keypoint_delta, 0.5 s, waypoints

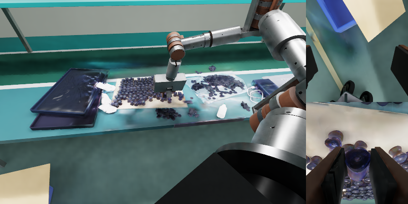R 70 505 599, -8 95 30, -99 -3 -16, 20. L -658 617 50, -15 97 18, 24 -15 96, 72. Base. Head -35 43. Camera 582, 0 68 73, 100 0 0

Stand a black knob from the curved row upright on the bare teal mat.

R394510501489506366500502384 L500500500 B500500500 E501500
